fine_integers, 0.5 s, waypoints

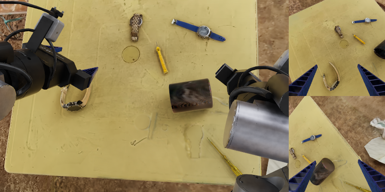R 418 -156 148, 50 15 -85, -26 -91 -31, 103. L 344 226 170, 57 -7 -82, -14 -99 -1, 103. Camera 208 -144 855, 15 26 -95, 38 -90 -19
41784,-15632,14812,-27678,4868,-7055,10340,34352,22556,17040,29566,-2131,9307,10340

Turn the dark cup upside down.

40087,-11406,12782,-26215,9582,-1485,10340,34352,22556,17040,29566,-2131,9307,10340
